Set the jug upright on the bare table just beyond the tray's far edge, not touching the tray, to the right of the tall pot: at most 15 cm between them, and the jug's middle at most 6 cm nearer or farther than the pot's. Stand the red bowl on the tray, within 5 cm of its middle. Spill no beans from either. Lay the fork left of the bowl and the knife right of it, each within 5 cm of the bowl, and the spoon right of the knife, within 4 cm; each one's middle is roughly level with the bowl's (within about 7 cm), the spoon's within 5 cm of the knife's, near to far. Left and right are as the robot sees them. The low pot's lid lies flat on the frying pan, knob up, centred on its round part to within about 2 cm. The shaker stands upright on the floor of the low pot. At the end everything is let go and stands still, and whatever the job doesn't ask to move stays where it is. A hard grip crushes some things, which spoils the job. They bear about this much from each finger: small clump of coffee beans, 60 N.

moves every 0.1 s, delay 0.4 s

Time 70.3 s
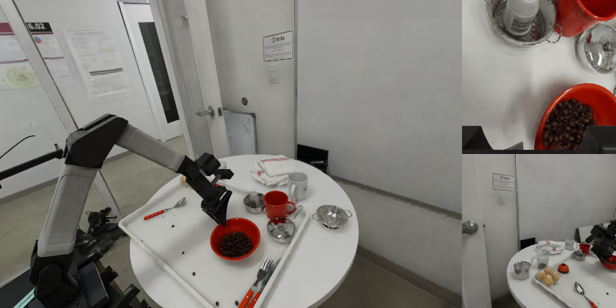C526 R472628380548588498560466428035

hold
R502499502
hold
hold
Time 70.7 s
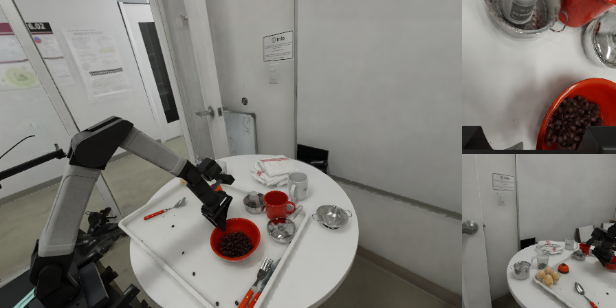C526 R470633378546589497561467428035

hold
R500499500500500500465
R500499500500500500465
R500499500500500500480
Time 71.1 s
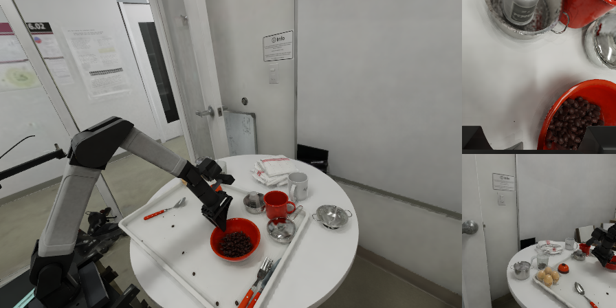C526 R471633378546589498561467428035

hold
hold
hold
R502493502501500499498
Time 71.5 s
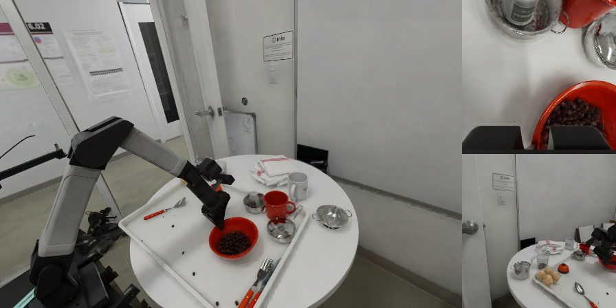C526 R471633378546589498561467428003

R504488504502500498498
R506480506504500496498
R509471508505500494498
R512460511507500492498
R514450513509500490498
R513454511508500491498
R510464508506501493498
R507475504503501495498
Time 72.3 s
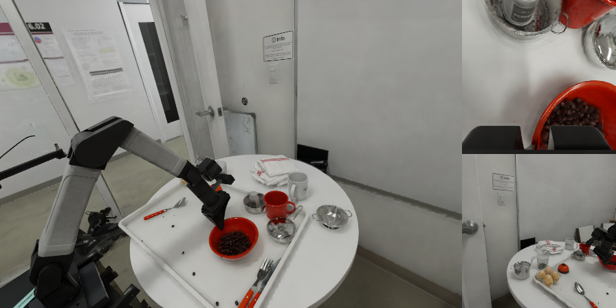C526 R471631378547588499561467428003

R505482502502501496498
R505482502502501496498
R505482502502501496498
R505482502502501496498
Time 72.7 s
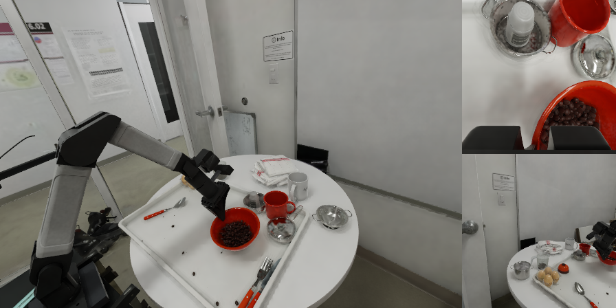C526 R473624381551586504560468426003

R504484502502501496498
R503490501
R501497499
R500502497
R500503497
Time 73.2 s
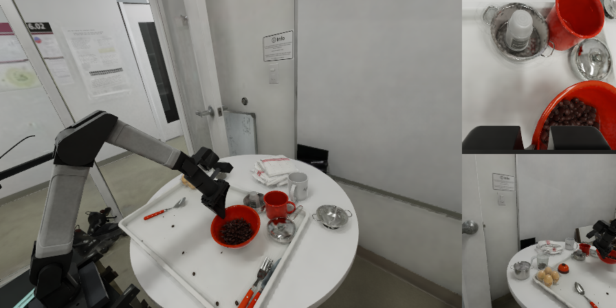C526 R474621382553585506559469425003

R500503497
R499503497
R499503498
R499503498
R499503498
R499503499
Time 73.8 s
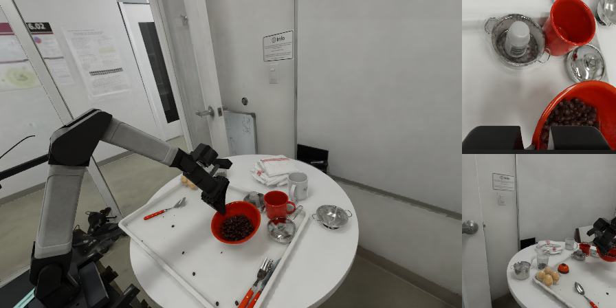C526 R475619382554584506558468425003

R499503499
R499503499
R499503499
R499503499
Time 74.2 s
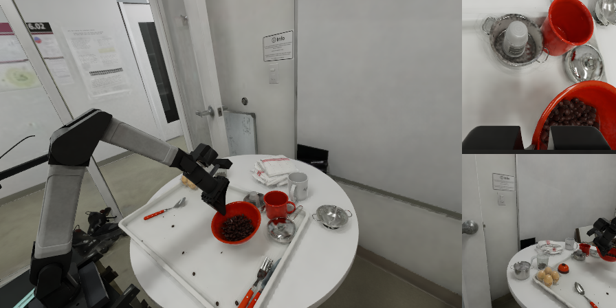C526 R475619382554584506558468425003

R499503500
R499502500
R500502500
R488505508499499501498
R476509517498497502498
R476509516498497502498
R469510522498496503498
R466512522497497503498
R464514521496498503498
R460516522495497504498
R459517521495497505498
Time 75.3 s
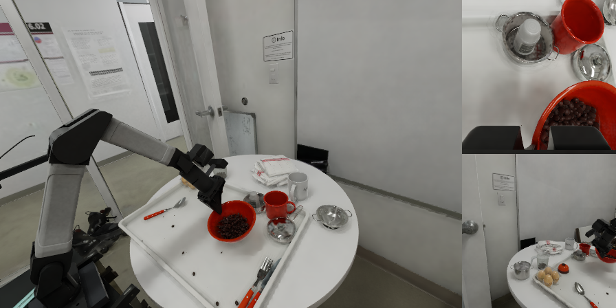C526 R469620387554584507560468427003

R461515520495498504498
R465511521495498504498
R470508521496498503498
R476504521497498502498
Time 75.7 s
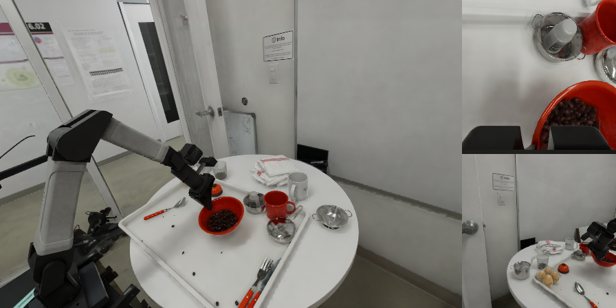C526 R456624396551585508565468431003

R482502518498498501498
R486501513
R492505509497498502498
R495508506497497502498
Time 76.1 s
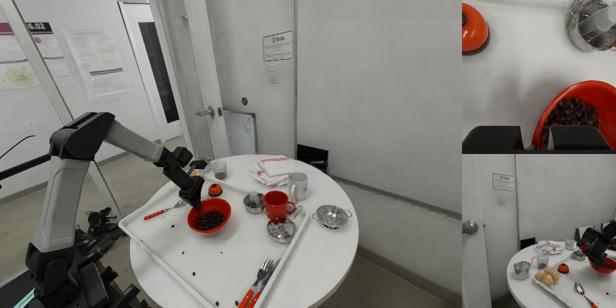C526 R447627401549587507568467434003

R497510505497496502498
R497510505497496502498
R497508506498496502498
R498508507499496502498
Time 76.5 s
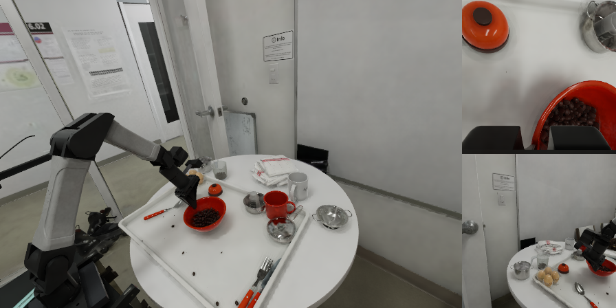C526 R443628404548588507569467435003

R498508508499496501498
R499507509500496501498
R499506510500496501498
R500503511501496501498
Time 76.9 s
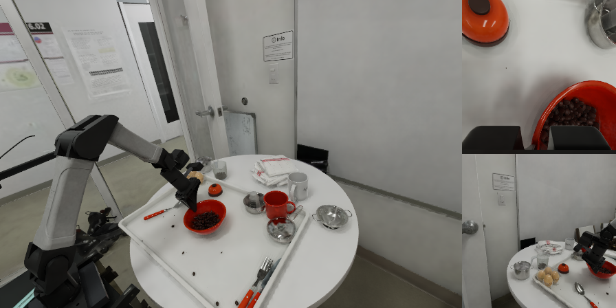C526 R443631402547588504569466436003

R500502512501496501498
R500501512502496500498
R500501512502496500498
R500501511502496501498
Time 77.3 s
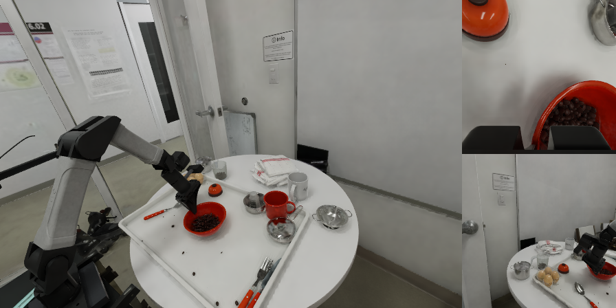C526 R442632402546589503570466437003

R500501510502497501498
R499501507
R498501504
R498501502
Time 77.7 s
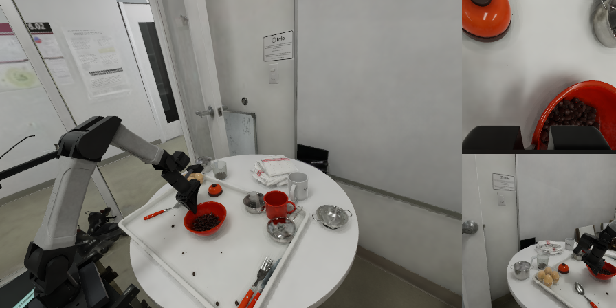C526 R443632403546589504571466439003

R498501502
R498501502
R498501501
R499501501
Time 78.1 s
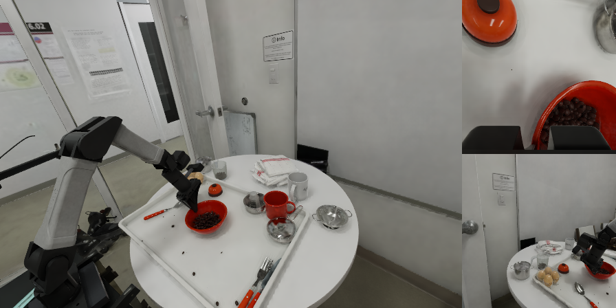C526 R443632404546589505572466440003

R499501501
hold
R499501501501501500527
R499500501501501500527
R499500500500501500522
R499500496
R500500495
R500500495
R500500495
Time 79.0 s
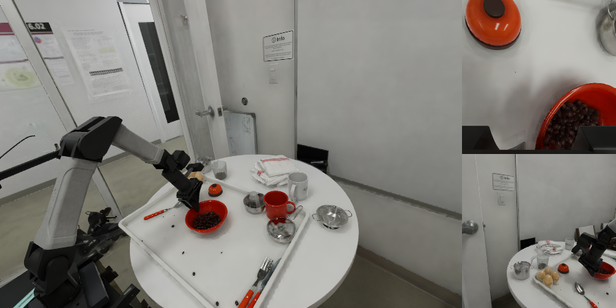C526 R443632406545589508573468439030

R503486501502501498500
R506472506505500496500
R508455512509500494500
R511439517513500492500
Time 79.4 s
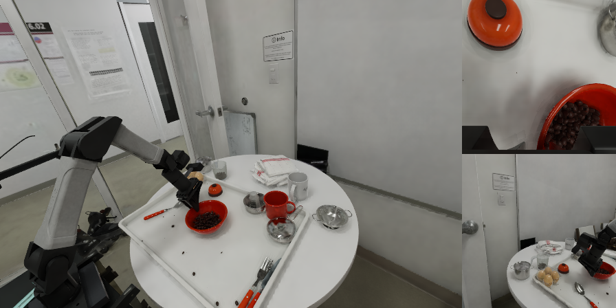C526 R442632406545589508573468439030

R495444514516506496500
R477459507516512500500
R460481500511512503500
R451498494506511504500
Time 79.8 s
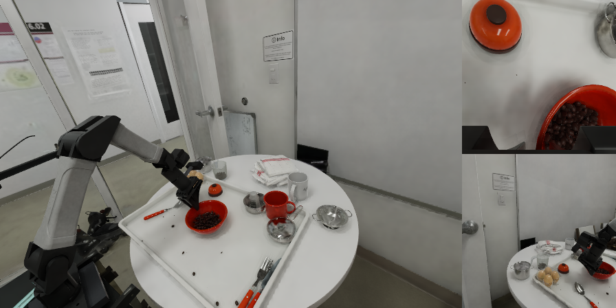C526 R444627408547587512572469437030

R450503492504510504500
R468497491503509502500
R472492492504509500500
R472489494504508498500
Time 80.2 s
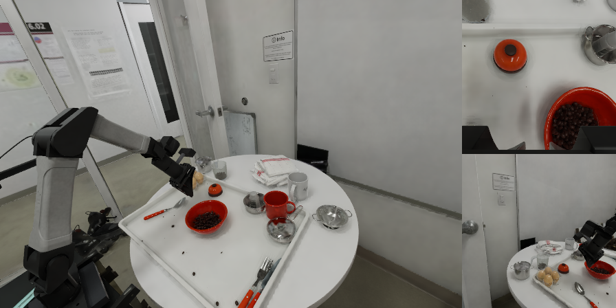C526 R434619412548585520566479428030

R466491492504508498500
R471492493503506498500
R470494492502506499500
R471494491502508499500
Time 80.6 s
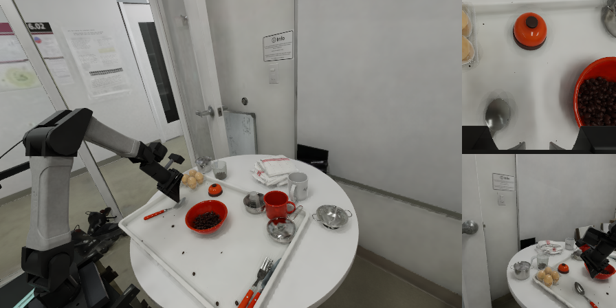C526 R422622412546587520563484424030

R466495490502508499500
R472494489502506499500
R473495489502507499495
R478494489503509499495
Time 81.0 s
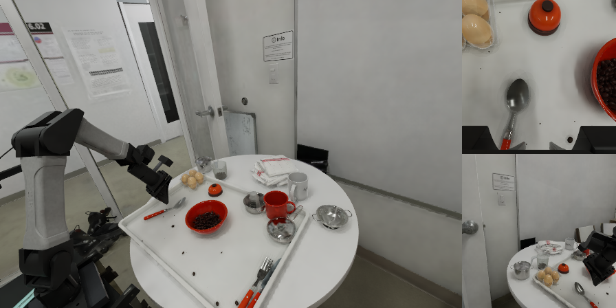C526 R410623413545587521561488422030

R479493491503509499500
R480494491502508499500
R485494490501507499500
R492494490501506498500
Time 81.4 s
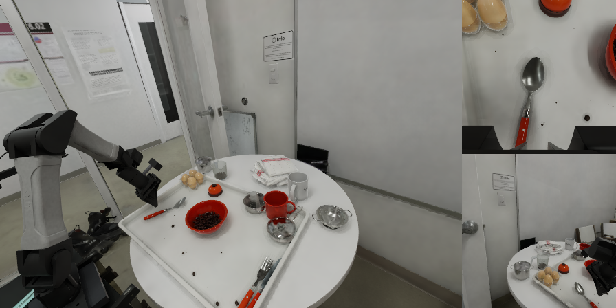C526 R398625413544587522558491419023

R495494490501506498500
R497495491502507499500
R497496490502507499500
R497496490502507499500
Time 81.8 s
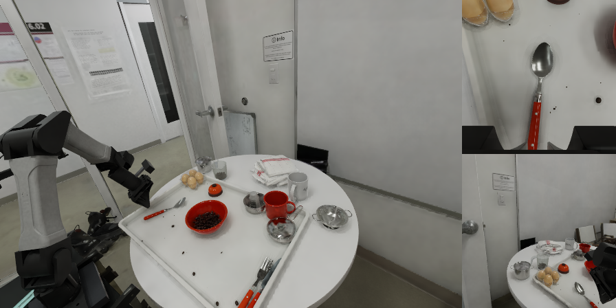C526 R390625413543587523554495416024

R496496491502506500500
R496495492502506500500
R499494492501504499500
R502494492501503499500
